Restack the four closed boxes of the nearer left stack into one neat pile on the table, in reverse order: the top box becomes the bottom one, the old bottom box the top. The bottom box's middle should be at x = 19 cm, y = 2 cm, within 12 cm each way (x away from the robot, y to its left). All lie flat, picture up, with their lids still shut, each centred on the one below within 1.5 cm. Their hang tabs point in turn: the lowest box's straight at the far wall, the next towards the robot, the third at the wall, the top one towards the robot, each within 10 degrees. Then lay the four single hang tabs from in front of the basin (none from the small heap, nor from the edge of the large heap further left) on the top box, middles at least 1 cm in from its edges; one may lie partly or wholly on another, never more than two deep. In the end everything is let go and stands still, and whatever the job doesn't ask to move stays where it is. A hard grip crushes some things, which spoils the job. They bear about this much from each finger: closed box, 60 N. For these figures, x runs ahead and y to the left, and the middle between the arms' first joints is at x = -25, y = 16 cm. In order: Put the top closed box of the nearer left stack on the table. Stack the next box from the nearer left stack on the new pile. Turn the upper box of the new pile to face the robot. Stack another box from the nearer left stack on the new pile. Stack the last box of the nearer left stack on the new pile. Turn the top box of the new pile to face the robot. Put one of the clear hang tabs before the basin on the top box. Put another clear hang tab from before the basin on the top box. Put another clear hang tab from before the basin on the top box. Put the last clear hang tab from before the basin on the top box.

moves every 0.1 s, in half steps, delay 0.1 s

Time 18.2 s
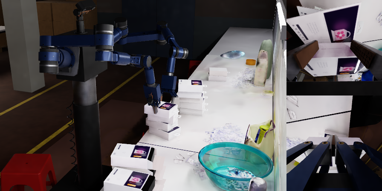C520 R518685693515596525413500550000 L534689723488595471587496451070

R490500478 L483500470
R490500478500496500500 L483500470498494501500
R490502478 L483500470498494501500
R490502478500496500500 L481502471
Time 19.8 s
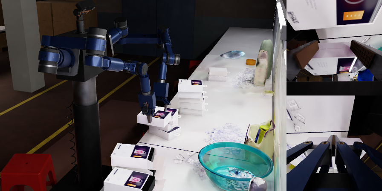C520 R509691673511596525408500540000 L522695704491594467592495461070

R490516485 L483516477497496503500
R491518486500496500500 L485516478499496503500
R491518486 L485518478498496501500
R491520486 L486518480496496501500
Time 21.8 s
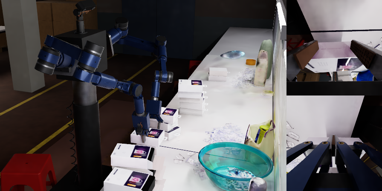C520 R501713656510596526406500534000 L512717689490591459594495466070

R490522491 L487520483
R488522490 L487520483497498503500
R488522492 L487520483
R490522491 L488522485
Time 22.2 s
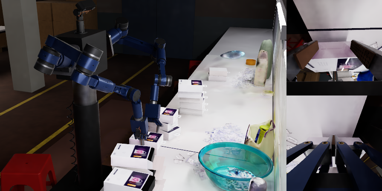C520 R499718654511596527406501534000 L510722686490590458594495466070

R488522490 L487522483
R488520492502498499500 L487520483
R490520491 L487520483496498501500
R490522489504500499500 L487520483
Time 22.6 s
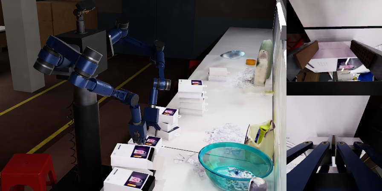C520 R497722651511596528406501534000 L508726683490590457594495466070

R488522490 L487520483
R492516495 L491514488
R497510503 L494508496
R500506504 L499506498
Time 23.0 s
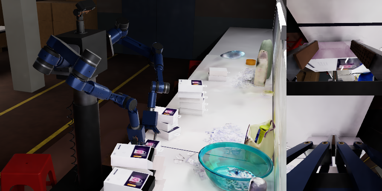C520 R495726649511595529406501534000 L506730681489590457594495466071

R499506503 L500506500
R497504497 L501504504
R495504493 L502504510
R494502489 L505502513
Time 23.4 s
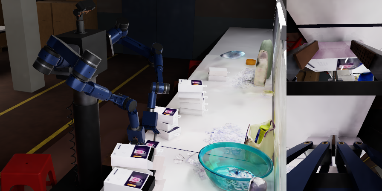C520 R495726649512595530406501533000 L506730681489589456594495467071

R493502488 L505502513
R495492487 L505492513
R495482487 L505482513
R497476491 L505478509
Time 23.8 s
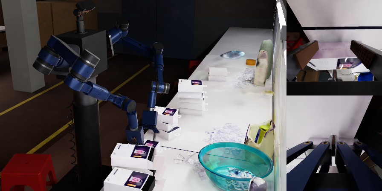C520 R494725647511594531406500533000 L506728683489589456594496467071

R500474494 L504474505
R500474496 L503474503
R500474496 L503474503
R502474499499500496500 L503474503503502503500
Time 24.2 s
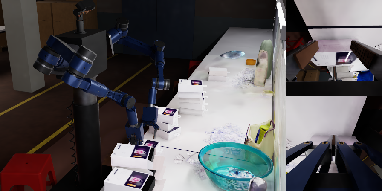C520 R493719647512594531406501533000 L506723684489589456594495467071

R503474501500500494500 L503474503505502507500
R505476507500500489500 L504474505507502508500
R508478510500500483500 L505474509510502511500
R503488508500500489500 L503484503507500506500
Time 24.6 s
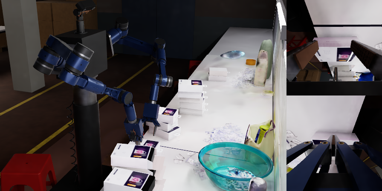C520 R495714648519593530406509533000 L506718686482591462594504465071

L502496499
hold
hold
hold
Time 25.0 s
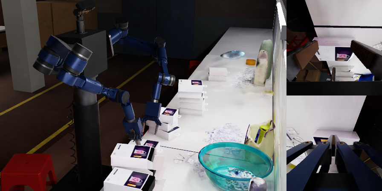C520 R494714648520593530406510533000 L508717686482591462594504466071

L508492505502500499500
L530472519509500501500
L550442533518498502500
L565412544522498502500
L563386549521498505500
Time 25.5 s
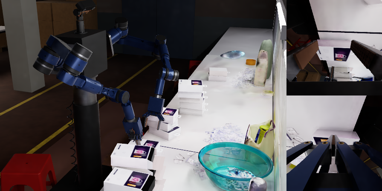C520 R494714648520593530406510533000 L515706694480594474594511466071

L553372551519498506500
L538372546517502506500
L523392534511502507500
L513430519506500504500
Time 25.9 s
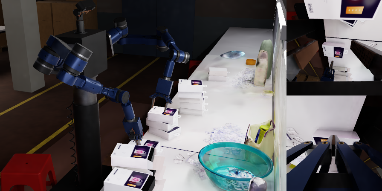C520 R494714648520593530406510533000 L523681704475596486593520468071

L507472508
L503494501
hold
hold
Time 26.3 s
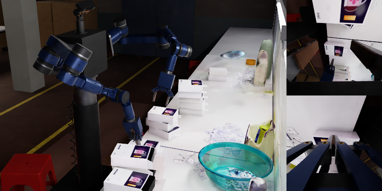C520 R494714648520593530406510533000 L524678705474596487593521468071

hold
L511508517503500503500
L534524564509502514500
L556540618515502524500
L563546654518502532500
L552538662514502538500
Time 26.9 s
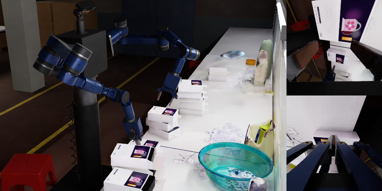C520 R494714648520593530406510533000 L533684727459591498586539467071

L535526641508498533500
L519516591504496522500
L507506536501498508500
L502502506
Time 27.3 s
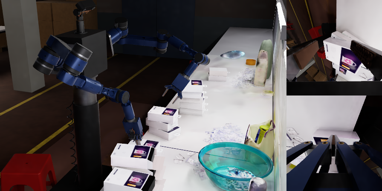C520 R494714648520593530406510533000 L539688748444583501579554471071

hold
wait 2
R510496511
R537486542499500496500
R566468586499498492500
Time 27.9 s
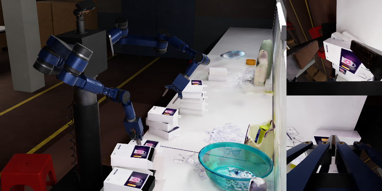C520 R498712652522593530407510534000 L539688748444583501579554470071

R584450624500496487500
R590436652500498483500
R582426670499498481500
R566420672499496481500
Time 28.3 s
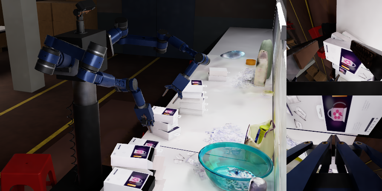C520 R516700681531590529408521535000 L539688748444583501579554470071

R547424655500496483500
R529440624501498485500
R512462579501498491500
R503484531
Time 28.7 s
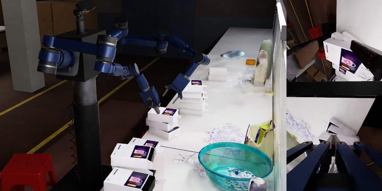C520 R523688707540586530410530533000 L539688748444583501579554470071

R500496506
hold
hold
hold
R500510500 L500510500500500500464
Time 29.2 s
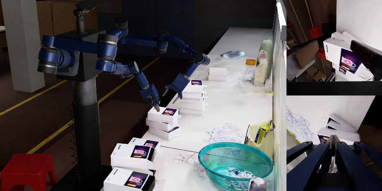C520 R523687707540586531410530533000 L539688748444583501579554470071

R502522499 L500520500500500500464
R500526500 L500524500500500500474
R498526501 L500524500500500500493
R499526503 L497524499
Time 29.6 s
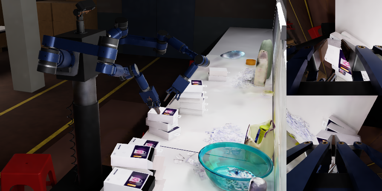C520 R524692706540587530411530533000 L538692747444583500579554470033

R499524503 L497526499
R499524503 L499526498
R499524503 L499524496
R499516503 L499514496
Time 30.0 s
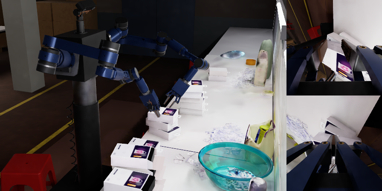C520 R524697707540587529411530534000 L538697747444583500579554470034

R501514504 L499514496
R501516504 L499516496
R500514504 L497514497
R500514506 L498512494
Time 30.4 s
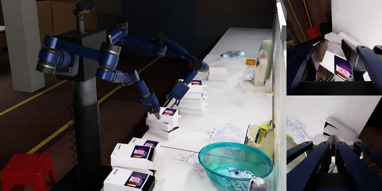C520 R524700707540587529411530534000 L538700746444583501579554470034

R501512508 L497512492
R502512510 L495512491
R502508506 L498508494
R503502508 L498502494
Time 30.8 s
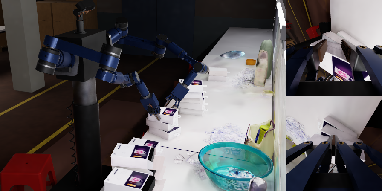C520 R525702709540587530411530534000 L537702744444583500579554470034

R503500509 L497500491
R502498510 L496500489
R502498510 L497498491
R503498508 L498498494
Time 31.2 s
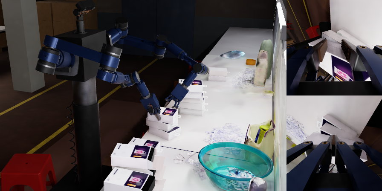C520 R525702710540587529411530534000 L537703743444583501579554470034

R502498506 L498500494
R501496508 L497498492
R501496508 L497498492
R500498506 L498498494
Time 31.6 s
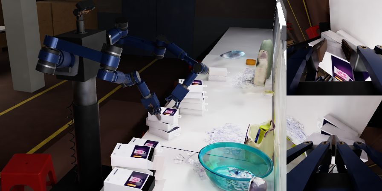C520 R526702710540587528411530534000 L538703743444583501579553470034

R500494506 L499496496
R500492506 L498492494
R500486504 L498486494
R500482504 L499482496
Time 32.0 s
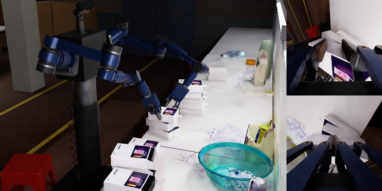C520 R526701710540587528411530534000 L538701743444583502579553471034

R500486504 L499488496
R500494504 L499496496
R500498504 L499498496
R500498504 L499498496
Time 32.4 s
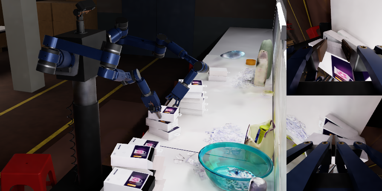C520 R526699710540587528411530534000 L538700743445583502579553471034

R500498504 L497500497
R500498504 L497500497
R498500505 L498498494
R498500505 L498498494
R500498504 L499500496
R500498504
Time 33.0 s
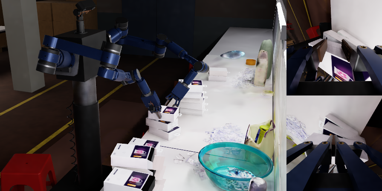C520 R526700710540587528411530534000 L538700743445583502579553470034

R500498504 L497498497
R500498504 L497498497
R500498504 L499498496
R498498505 L499498496
R495496493500496500500 L491498486501494502500
R496494482500490500500 L483496477499488503500
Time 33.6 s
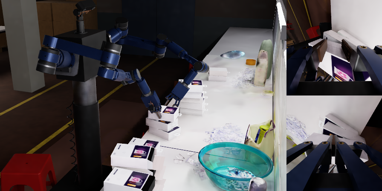C520 R526699709540587528411530534000 L537700742444583501579554471035

R498494477498488501500 L480494473498486501500
R498494477498488501500 L480494475498486501500
R498494477499488498500 L480494475498484501500
R496494478500488500500 L480494475498484501500
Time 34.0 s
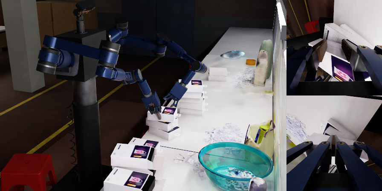C520 R525698703537588530408530524000 L533699738444583494582554480035

R496494478498486501500 L480494475498484501500
R501494478498486501500 L480496475498482501500
R499494479498486501500 L480496475498482501500
R499496481498484501500 L480496475498482501500
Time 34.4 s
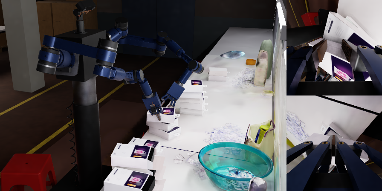C520 R525697698533589532406530513000 L529698733445583486584553489035

R500496483498484501500 L479496478498482501500
R500496483498484501500 L481496477498482501500
R498496484500484500500 L481496477498480501500
R500496483500484500500 L479498478498480501500
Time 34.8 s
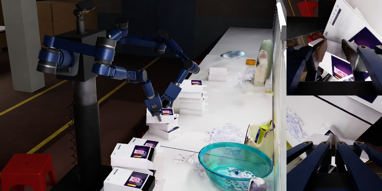C520 R525697693528590534405530500000 L525698729448582478584553500035

R501498485498484501500 L481498477498480501500
R500498487498482501500 L481498477498480501500
R500498487497482499500 L481498477500480500500
R500498487500484500500 L483498478500480500500
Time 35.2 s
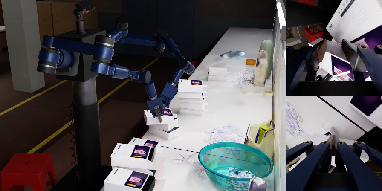C520 R526697689524590536406530486000 L520698724451582470583554512035

R498498490500482500500 L483498477497480499500
R500500489498482501500 L481500477497480499500
R501500491498484501500 L480500480498482501500
R499500492500484500500 L482500479498482501500
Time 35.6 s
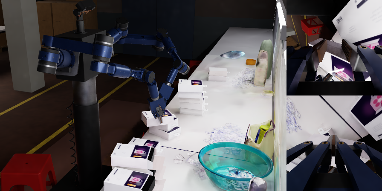C520 R526697686519591537409530473000 L515698720456582463580554524035

R499500492499482498500 L482500479499480498500
R499502492498482501500 L482500479499482498500
R498502494498482501500 L482500479498482501500
R499502496500482500500 L483502478498482501500
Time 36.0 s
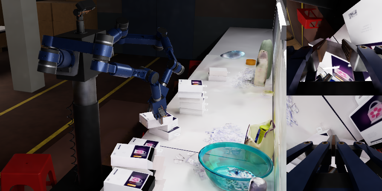C520 R526697684514591538414530459000 L510698715462582456576554536035

R498502494500482500500 L483502478499482498500
R498502494498484501500 L482502479499482498500
R497504497497482499500 L481502477499482498500
R497504497499482498500 L483502478500484500500
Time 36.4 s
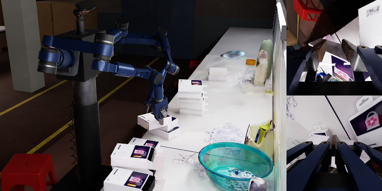C520 R527697682510592538421531447000 L506699710469582452570554547035

R497504497500484500500 L483502478500484500500
R497506497498484501500 L483504477499482498500
R495506498498482501500 L483504478499484498500
R495504498500482500500 L483504478499486498500
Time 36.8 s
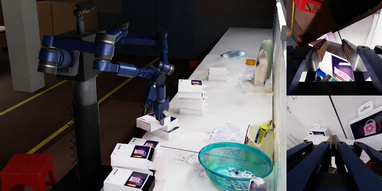C520 R527698681505592539429531437000 L502700706476582448562554557035

R497506497500484500500 L485504476498484501500
R495506498500484500500 L485504476498484501500
R493506498499482498500 L485506478499484498500
R492508496499484498500 L483506478499484498500
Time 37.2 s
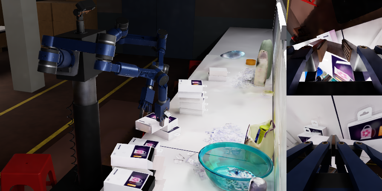C520 R526699679502592538438531428000 L499701701483582445554554564035

R493508498500484500500 L483504478500486500500
R493508498500484500500 L485506478500486500500
R493508498500484500500 L487508477500486500500
R492510496498484501500 L485508478500486500500
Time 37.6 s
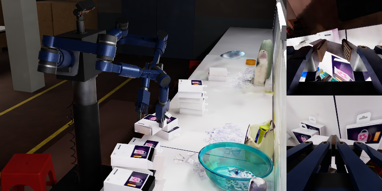C520 R525701678498593538448531420000 L495703697489582444546554570035

R492510496498486501500 L485508478500486500500
R491510499500484500500 L485508476501486502500
R490510497500484500500 L485508478501486502500
R489512498500486500500 L485510478500488500500
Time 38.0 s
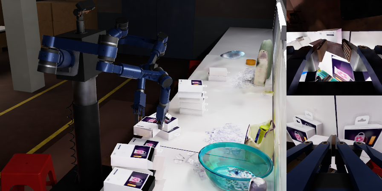C520 R524703677494593536458531414000 L492704692494582443537554575035

R489512498500488500500 L485510478500488500500
R490512495500488500500 L486510480503488501500
R488512496500486500500 L488510479501488502500
R488514496500486500500 L487512477501488502500
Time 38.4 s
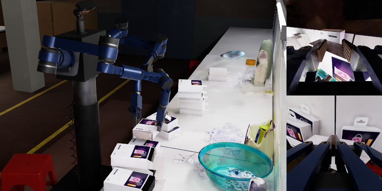C520 R522705676491593535467530411000 L489706688499583444529554579035

R488514496500488500500 L486512480500490500500
R486514497500490500500 L486512480501490502500
R487514494500488500500 L486514480501490502500
R487514494501488502500 L488514479501490502500
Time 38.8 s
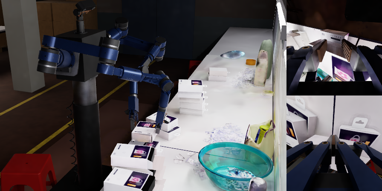C520 R520708674488593534475530408000 L486709683502583444522554581035

R485514495501490502500 L489514481501492502500
R485516495500492500500 L489514481501492502500
R487516494500492500500 L487516481501492502500
R490512497 L494512489
